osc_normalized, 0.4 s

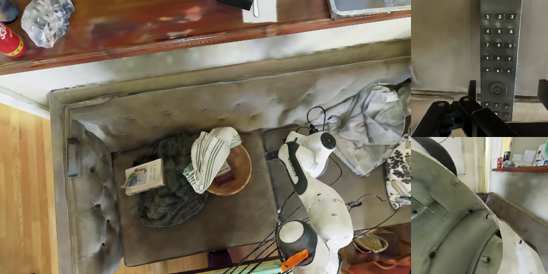R 494 -411 -242, -3 18 -98, -100 -7 2, 69. Camera 450 3 1028, 15 -3 -99, -16 -99 0

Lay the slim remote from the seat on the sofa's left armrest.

[-0.002, 0.013, -0.076, -0.004, 0.004, 0.006, -0.59]
